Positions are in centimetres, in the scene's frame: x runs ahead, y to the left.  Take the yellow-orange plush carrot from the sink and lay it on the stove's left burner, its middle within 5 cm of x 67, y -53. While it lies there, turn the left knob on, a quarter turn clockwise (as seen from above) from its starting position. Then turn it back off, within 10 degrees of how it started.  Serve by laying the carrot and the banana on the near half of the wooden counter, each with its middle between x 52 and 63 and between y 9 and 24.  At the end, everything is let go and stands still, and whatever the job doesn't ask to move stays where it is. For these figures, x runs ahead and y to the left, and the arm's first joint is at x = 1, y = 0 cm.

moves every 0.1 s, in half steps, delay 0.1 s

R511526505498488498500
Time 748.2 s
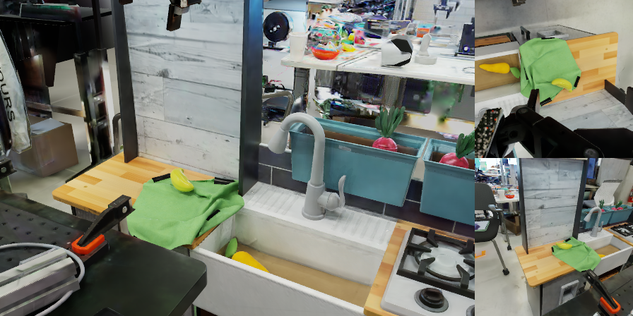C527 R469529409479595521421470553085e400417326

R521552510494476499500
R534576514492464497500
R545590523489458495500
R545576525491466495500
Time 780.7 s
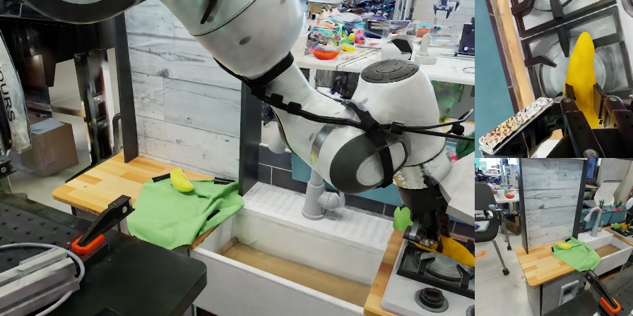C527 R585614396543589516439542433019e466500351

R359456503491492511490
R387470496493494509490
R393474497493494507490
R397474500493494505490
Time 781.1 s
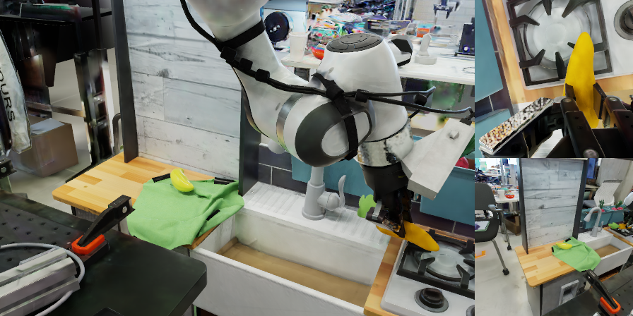C527 R570611399537592514439536429019e463484355

R392474507493492505490
R410472509495494505490
R409470513496494502490
R407470515496494502490
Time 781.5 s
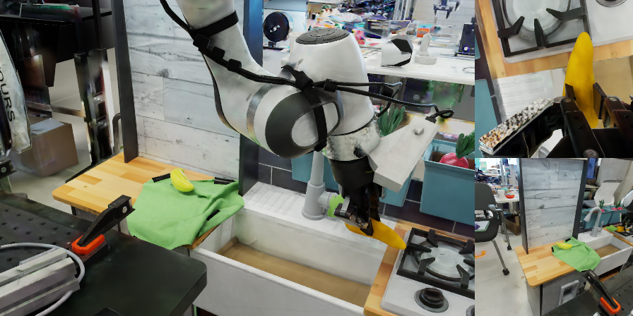C527 R557611401533594512440531426019e460477359

R399472518494494503490
R417472514496494502490
R416470518496494502490
R412470521496494502490
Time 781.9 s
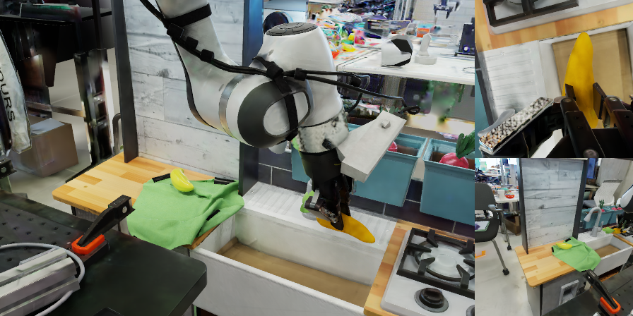C527 R545611405531595510442527423019e455471363

R404472522496494500490
R420472518
R416474520498496500490
R414474522498494500490
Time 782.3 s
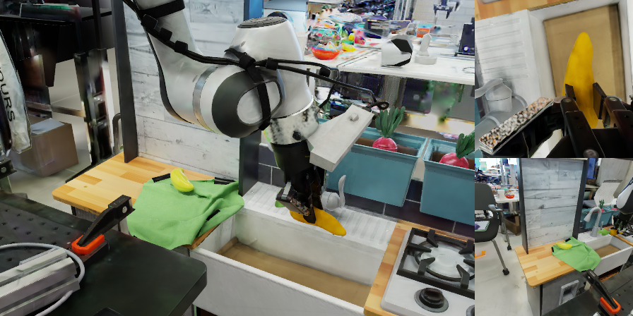C527 R534611409529595508443524421019e450467368

R406474525498494502490
R424472521
R420472524498496500490
R418472524498496500490
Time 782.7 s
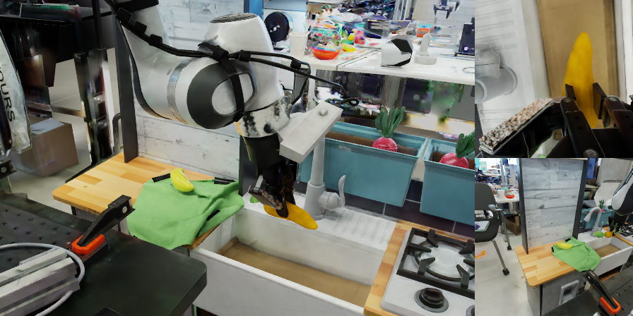C527 R523611414527596506444521420019e444464372

R409474529498494500490
R424476523
R422476523498496500490
R420476524498496502490
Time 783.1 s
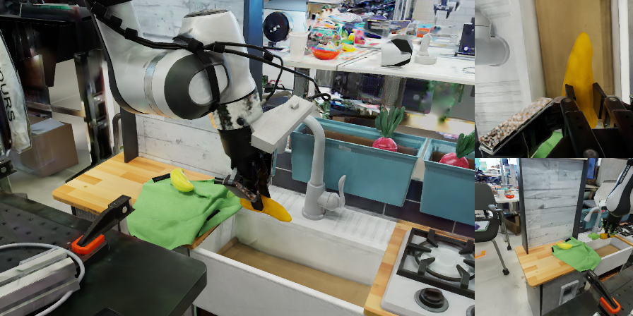C527 R512611419526597505446518418019e438462377

R411476527
R424476521
R420476522498496502490
R418476522498496502490
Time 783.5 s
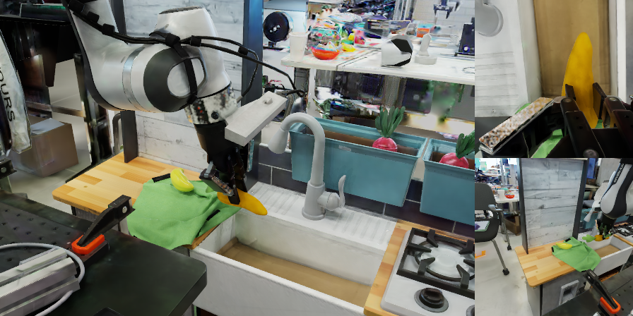C527 R501611424525597504447517417019e432460381

R409476527497496504490
R424476519
R420476520497498504490
R416476520497498504490
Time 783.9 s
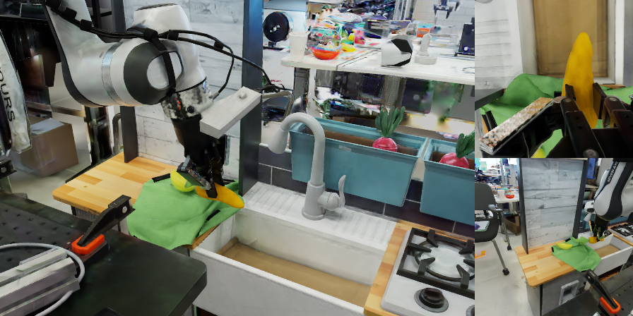C527 R491611430524597503449515415019e425459384

R408478523495496505490
R422478518497498504490
R420478520497498504490
R416478520495498507490
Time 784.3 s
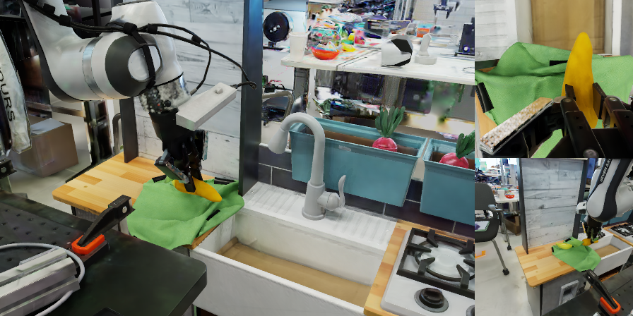C527 R480611435523597501451513414019e418458387

R408480523495498507490
R424478517497498506490
R422478520497498504490
R418480518495498505490
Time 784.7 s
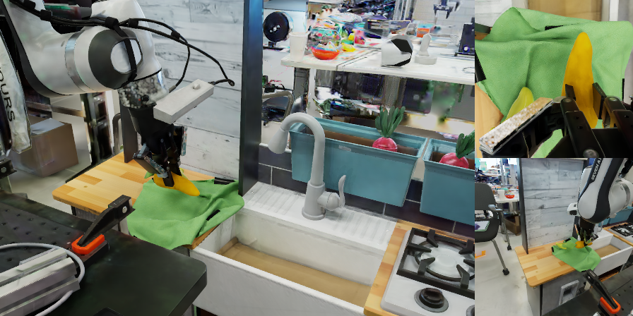C527 R469611440522598500452510413019e412457389

R410480523495498507490
R424480519497498506490
R422480521497498506490
R421480526495498507490
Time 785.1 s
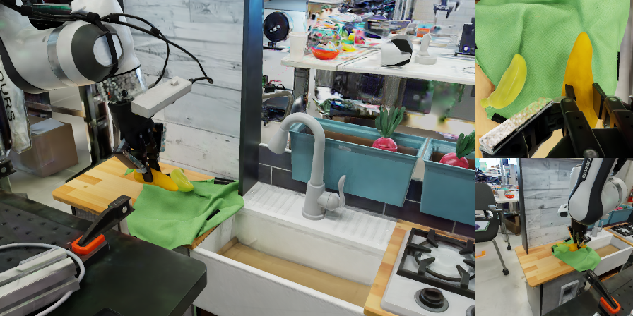C527 R458611444521598498454508412019e406457391

R411482531495498507490
R425482527497498504490
R421486530497498504490
R419490530495498507490
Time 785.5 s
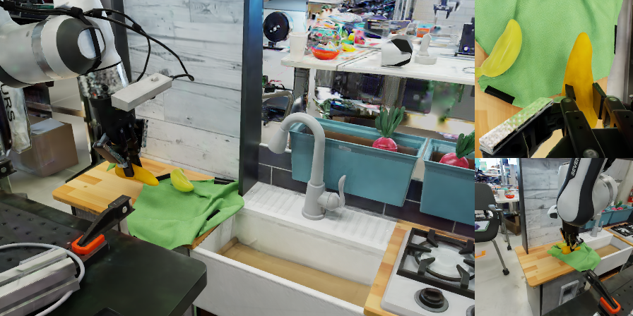C527 R447611449520598496455505411019e400457391

R411494533495498507490
R431494526497498506490
R431512526497498506490
R430530525497498506490
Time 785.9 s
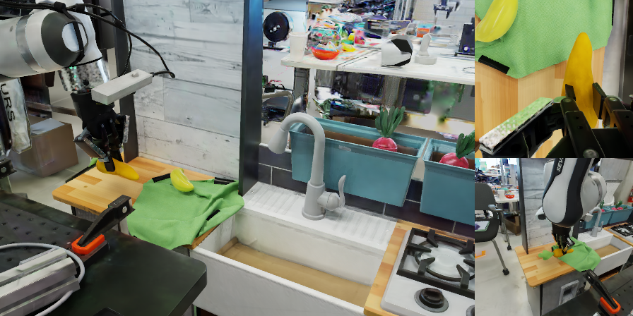C527 R437610453519598494457503410019e395457392

R432540524497498506490
R440554521
R452558518
R461556515
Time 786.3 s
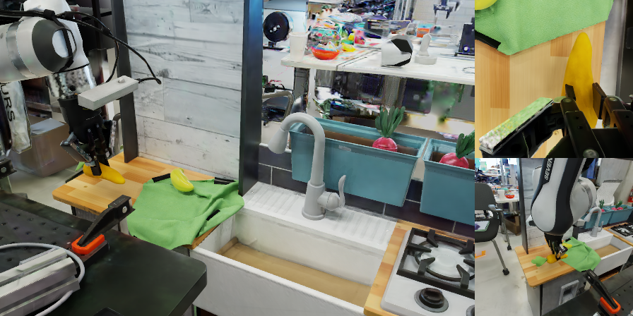C527 R428615455518598493458501409019e392461394

R469550514
R475536513
R479530513
R481524512
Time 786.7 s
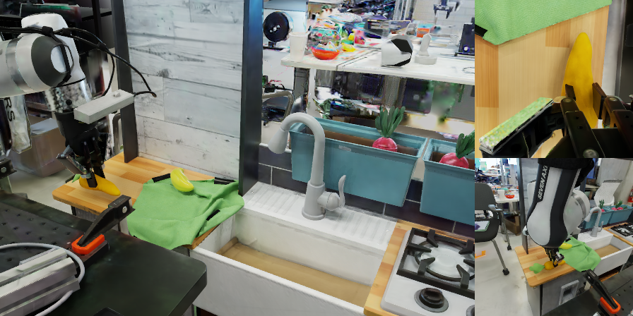C527 R426622456519598491458500409019e391466397

R481522512
R481522512
R479522511
R481522510
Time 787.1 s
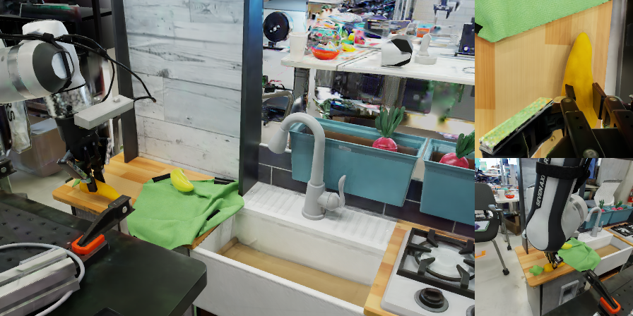C527 R425625456519598491458499409019e391469398

R481518510505500505490
R483514512505500505490
R483508512505500505490
R485504512505500505490
